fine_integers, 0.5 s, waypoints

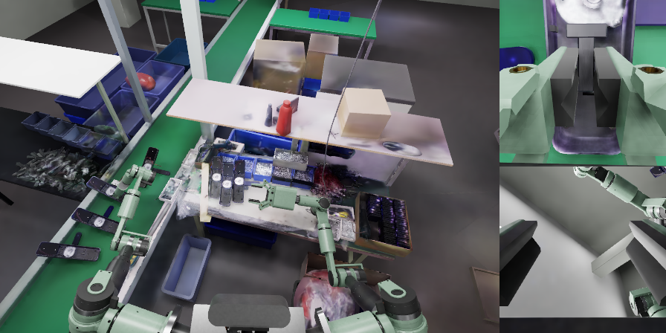R 522 -3 296, 3 99 17, -71 14 -69, 58. L 649 706 61, 16 55 -82, 96 -28 -1, 9. Camera -108 5 1244, 63 0 -77, 2 -100 2
52191,-293,29565,-13137,5755,6263,5754,64887,70603,6140,-21571,-16066,-6737,935

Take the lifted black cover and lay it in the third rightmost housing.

52192,-293,29564,-13137,5755,6263,5962,65015,70676,5558,-21646,-16021,-6787,0
